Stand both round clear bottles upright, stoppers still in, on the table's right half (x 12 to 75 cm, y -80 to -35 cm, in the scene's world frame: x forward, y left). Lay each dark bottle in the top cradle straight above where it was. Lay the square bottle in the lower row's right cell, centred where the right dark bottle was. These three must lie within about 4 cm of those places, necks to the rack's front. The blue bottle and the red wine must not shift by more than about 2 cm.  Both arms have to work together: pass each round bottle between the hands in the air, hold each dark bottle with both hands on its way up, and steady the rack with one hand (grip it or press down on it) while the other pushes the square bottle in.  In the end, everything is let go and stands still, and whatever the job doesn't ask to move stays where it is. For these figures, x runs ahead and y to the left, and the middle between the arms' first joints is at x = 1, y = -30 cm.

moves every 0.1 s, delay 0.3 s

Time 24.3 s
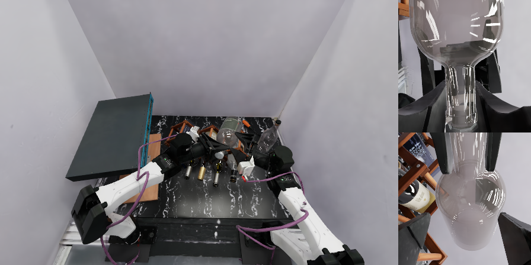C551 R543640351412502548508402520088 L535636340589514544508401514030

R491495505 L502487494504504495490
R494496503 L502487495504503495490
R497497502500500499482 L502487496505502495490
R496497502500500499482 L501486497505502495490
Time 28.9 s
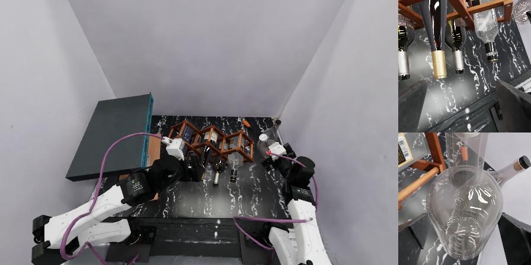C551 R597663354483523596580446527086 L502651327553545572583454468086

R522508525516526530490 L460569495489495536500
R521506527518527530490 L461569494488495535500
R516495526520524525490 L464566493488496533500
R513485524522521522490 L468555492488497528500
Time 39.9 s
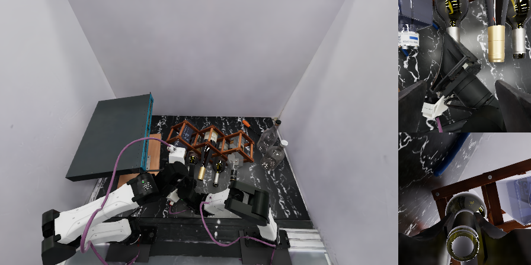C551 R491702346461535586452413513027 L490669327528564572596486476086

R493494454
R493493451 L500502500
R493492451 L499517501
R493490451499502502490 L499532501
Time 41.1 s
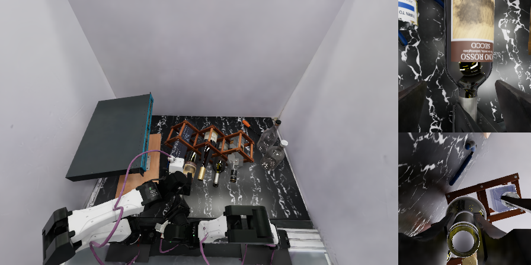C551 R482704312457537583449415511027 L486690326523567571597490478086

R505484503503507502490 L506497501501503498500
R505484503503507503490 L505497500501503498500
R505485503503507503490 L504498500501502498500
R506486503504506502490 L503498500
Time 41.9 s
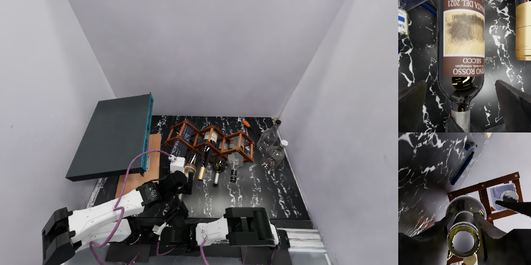C551 R481703310459537583450414514027 L488689327527564572596486476086

R503492503
R502494502
R502495502
R502496502
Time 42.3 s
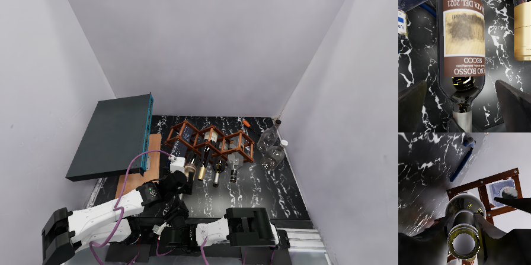C551 R482702310460536584452414514027 L489689327528564572596486476086

R502497501
R501498501
hold
hold
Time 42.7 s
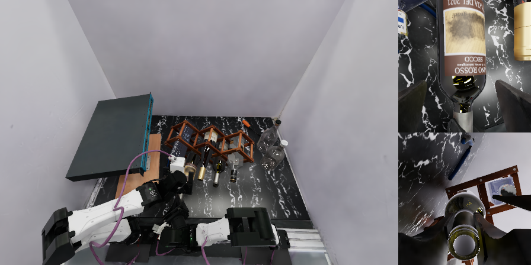C551 R482701310460535585452413514027 L489689327528564572596486476086

hold
hold
hold
hold
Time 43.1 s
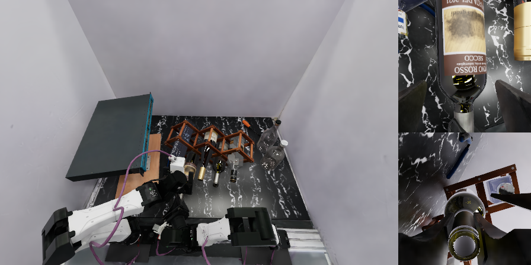C551 R482701311460534585452413512027 L489689327528564572596486476086

L504513506
L507527513
L509537517
L509544517
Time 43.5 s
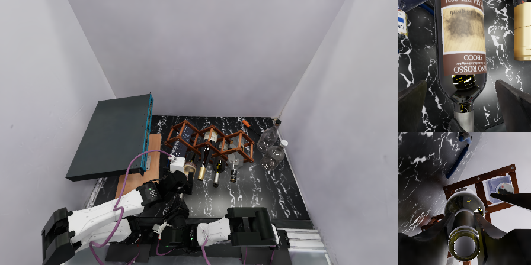C551 R482700311461534585452413512027 L489689327528564572596486475086

L509531512
L510517509502502498500
L507507506502502498471
L504505504501501499471
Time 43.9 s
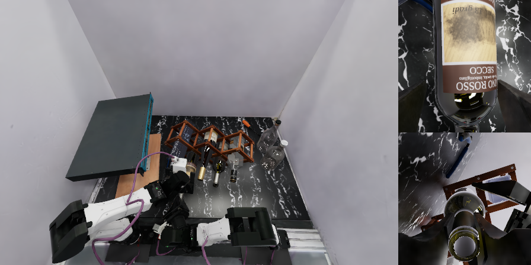C551 R482700311461534586452413512027 L490699331525565571597487477086

L501507501500501500480
L500508501499501501486
L500508501499501501486
L500508501499501501486
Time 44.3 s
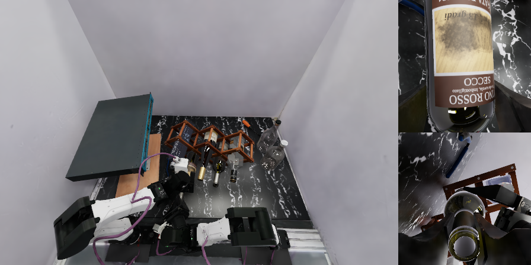C551 R483700311461534586452413512027 L492700333528563573596485476072

L499507500
R498501499 L498507499
R498500496 L498506496
R498500493 L497505492
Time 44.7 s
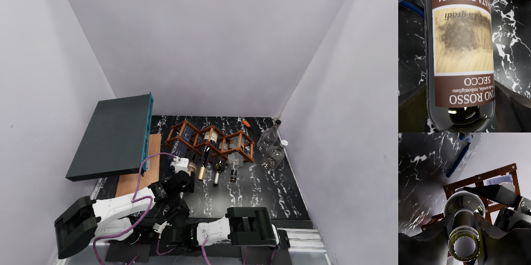C551 R483701311461534586451414512027 L492700333528563573596485476072

R496499480 L495503479
R495498468 L493500465499500501490
R492497454499499501490 L489498452
R490496448 L486496445498499502490
R490499444 L485498442497499503490
R490503442 L485500440495499502490
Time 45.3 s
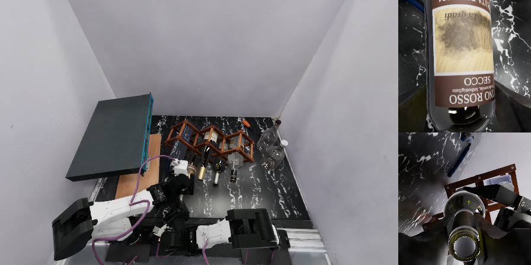C551 R483700307461534586451414512027 L492700329528562573596484476072

R491499446 L486495444495499502490
R493493451 L487487449495498500490
R496476465501501496490 L491468463497497498490
R499461477503501495490 L493452474498497496490
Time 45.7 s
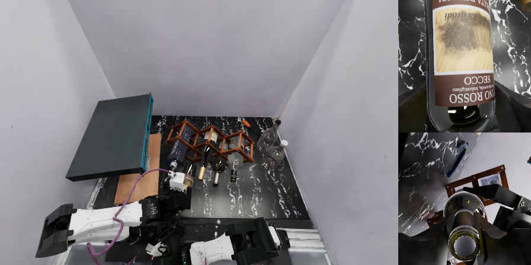C551 R478698291459533585454412512027 L488698313527562574596487476072

R504452492506501494490 L497440489501496495490
R507448501508501492490 L501434499503495493490
R512446510508501491490 L506430508504495491490
R514445515508500491490 L508429514506495492490
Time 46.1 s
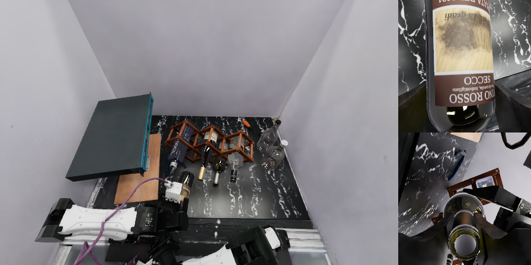C551 R474691279457535583458411515027 L484692301525566571596492474072

R515449523508500491490 L510434522506496492490
R514452528507500492490 L511438528506497493490
R514458537506500493490 L512445536505497494490
R515464541505500494490 L515451541505499496490
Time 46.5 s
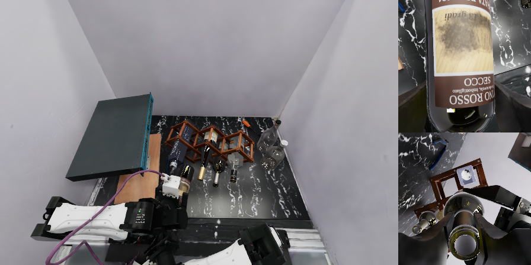C551 R475674280458531585456411511027 L485674302525564572596490475072

R514469545504500494490 L516457544505500497490
R512472546503499494490 L516460545504502499490
R509481551502497495490 L515470550504503500490
R508489556501496495490 L515478555504504501490
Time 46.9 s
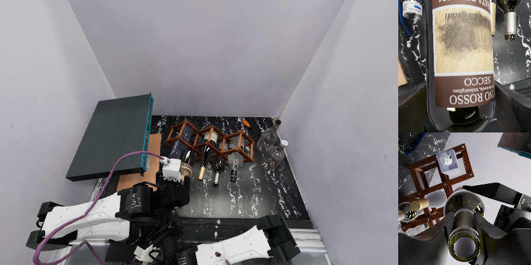C551 R480660291460528587454411507027 L488660313525561576597486480072

R506498561501495495490 L514487561504504501490
R503500563500495497490 L512490563504505502490
R502501563500494497490 L512492563504506503490
R502501562500494498490 L512492562503506503490
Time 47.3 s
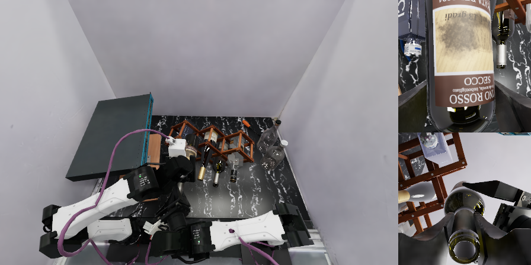C551 R486654308462526589452412506027 L493653330525559577597483482072

R501504556498493499490 L511495557502506504490
R500506552496492500490 L510499552500505505490
R497507539495491500490 L507501540499505505490
R494507530495491500490 L504501530499504505490
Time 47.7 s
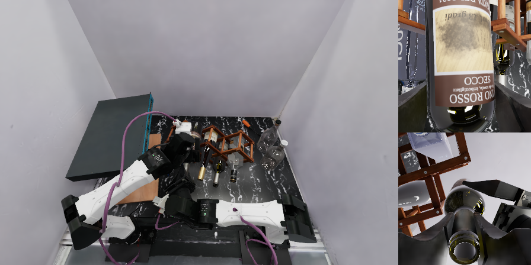C551 R490655328465527590451413507027 L498654351525559577597482482072

R491505515496491500490 L500498516500504505490
R488503505497491500490 L497495506501504505490
R487502500498491501490 L495494500501504505490
R487501499498491501490 L495493499502504505490
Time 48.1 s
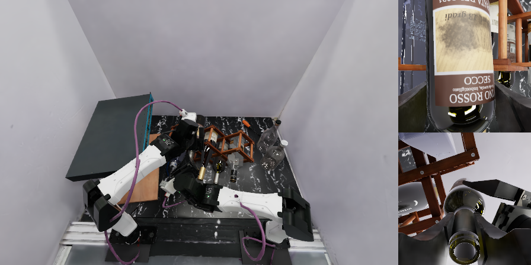C551 R494657342466530589451413510027 L502657364526561575596481482072

R487501499498491501490 L495493499502504505490
R487501498498491501490 L495493499502504505490
R487501498498492501490 L496493499502504505490
R489501498498493501490 L497494498501504505490
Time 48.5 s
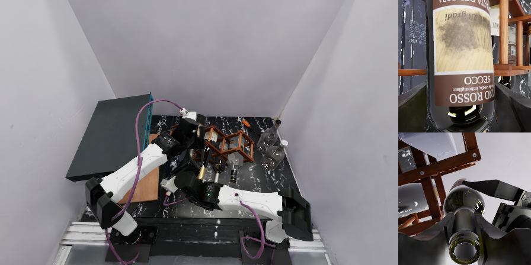C551 R494657343466530589451414510027 L502657365526561575596481482072

R490503497498494501490 L498495498501503503490
R493504497498495501490 L499497498500503502490
R495504498498497500490 L501498498
R497504498 L502497499
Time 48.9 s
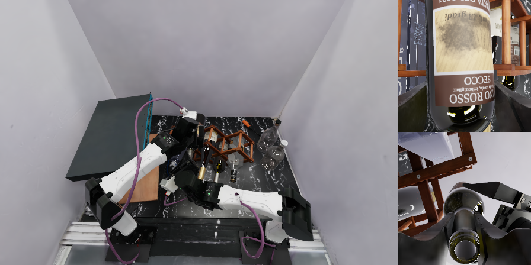C551 R493656343462530588451413508027 L501656366525561575597485480072

R499503499 L503497499
R500502499 L504497499500500497490
R500502499 L504497500500500497490
R501502500 L504497500500500497490
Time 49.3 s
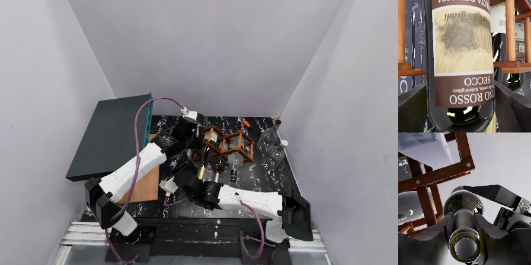C551 R491657343459531586451413508028 L500656365524562575597489478072

R501502500 L504497500500500497490
R501502500 L504497500500500497490
R501502500 L504497500500500497490
R501502500 L504497500500500497490
R501502500 L504497500500500497490
L504497500501500497490
L504497500501500497490
L503497500501500497490
R500511500498500501490 L503509500500500497490
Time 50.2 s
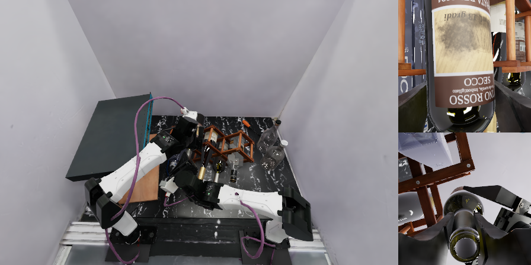C551 R491657343459531586450414507028 L500656365524562575597489478072

R500520500497500501490 L503522500498500498490
R500526499497500501490 L503530500
R498528499497500502490 L501534500
R496522500498500503490 L498528501
R494515502499500505490 L496522502501499502490
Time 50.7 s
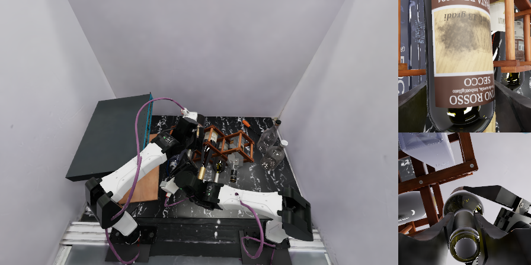C551 R492659343460532586449414509028 L501659365525563573597487478072

R493509502500500505490 L495517501501499502514
R493508502500500505490 L495516501500499503514
R494507506500500504490 L494511500500499503513
R496506510500500503490 L490507498499497504500
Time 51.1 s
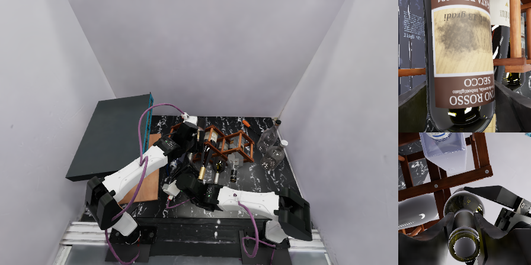C551 R493664342461535585448415511027 L502664365527563573596484478072

R497506512 L487491495499496504500
R498505514 L484475490499496504500
R497505511501501502526 L482470489499495504500
R496506508501501501526 L482475489499495504500
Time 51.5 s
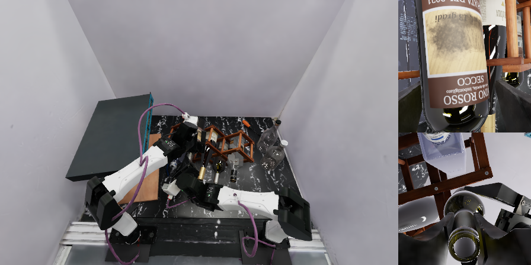C551 R492665343459535584450414511027 L502664365530563572595483475086

R493507494501500501523 L482493489498495505500
R491509482 L482512491495494508500
R491510465499501500500 L483523493494494509500
R491510451498503502500 L484524495494493509500
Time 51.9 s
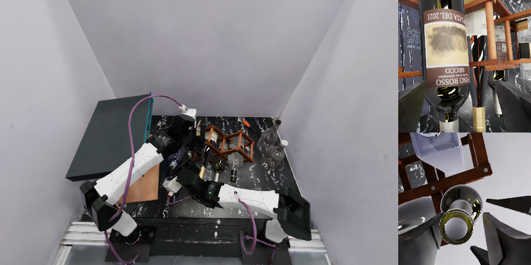C551 R493664346459534585452413511052 L502650364534558574594480473086

R511508454494511513533 L485522496495493509500
R533504465491521523533 L485522497495493509500
R557497480487531535524 L486520498496493508500
R571493488485538543500 L489517500497494507500
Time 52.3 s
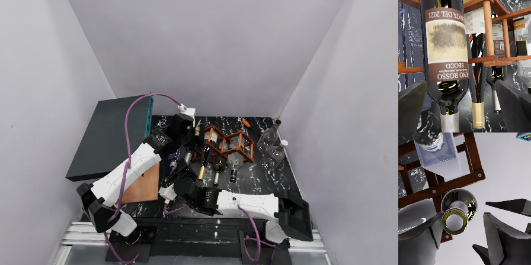C551 R489664336456533584454412510057 L501649362534559573594480472086

R576495489483540548500 L488517489502499510500
R576500486483540549500 L488516478507505513500
R582505488482539548500 L484518453517516521500
R589504491482539547500 L481506438528526525500
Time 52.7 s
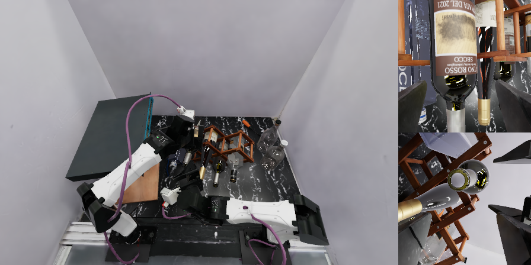C551 R502659328467529590490404527085 L498652361528563573596484476086

R595501495483540547500 L487503438537532528500
R599498498483541547500 L497503448541534529500
R573509495483540547500 L512513464542534531500
R544522488482538546500 L522524472541533535500
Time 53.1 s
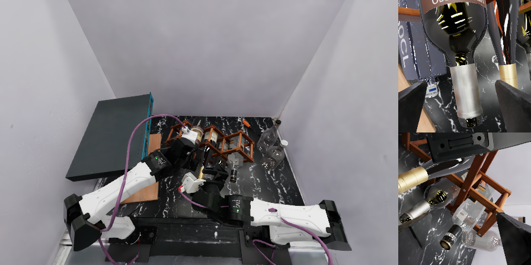C551 R524656324483532593546419536085 L492665342527564572591509459086

R507540480481535546500 L527526475541532535467
R487550477479535546500 L529523475542533533467
R480552476480536546500 L534519479542533530477
R477549475480536547500 L539519482541533530500
